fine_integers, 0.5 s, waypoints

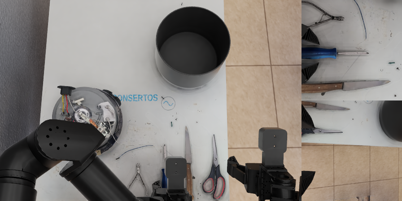R 273 -260 139, 39 0 -92, 0 -100 0, 75. L 212 -55 19, 31 6 -95, -2 -100 -7, 34. Camera 211 -11 1018, 24 0 -97, -1 -100 0
27316,-25952,13942,30755,17,6222,7475,21246,-5496,1891,-30328,425,-4838,3384

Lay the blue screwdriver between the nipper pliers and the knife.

27310,-25936,13928,30761,20,6211,7526,21426,-5714,4777,-30361,534,-4863,3534
